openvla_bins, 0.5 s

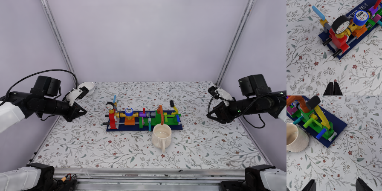R 310 75 609, -43 25 87, 76 -42 49, 54. L -272 76 626, 45 24 86, 75 41 -51, 0. Camera 660, -2 -77 -64

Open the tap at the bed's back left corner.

done
